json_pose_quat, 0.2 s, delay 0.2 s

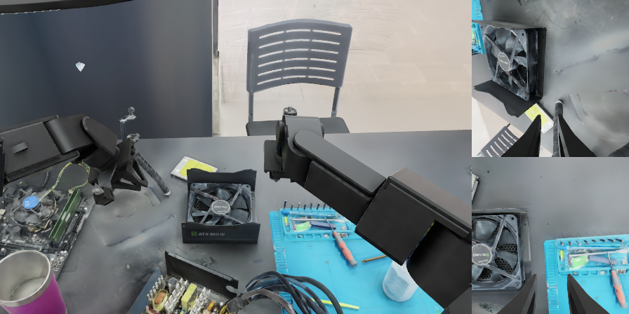R 586 -161 136, 28 1 -96, -3 -100 -2, 29. L 587 136 110, 5 -56 -83, -7 83 -56, 16. Camera 12 -26 761, 71 -4 -70, -2 -100 4
{"right": {"position": [0.586, -0.161, 0.136], "rotation": [0.008, -0.990, 0.016, -0.143], "gripper": 0.029}, "left": {"position": [0.587, 0.136, 0.110], "rotation": [0.015, -0.039, 0.956, -0.292], "gripper": 0.016}}

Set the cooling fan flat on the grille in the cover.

{"right": {"position": [0.586, -0.161, 0.144], "rotation": [0.015, -0.989, 0.012, -0.146], "gripper": 0.030}, "left": {"gripper": 0.017}}
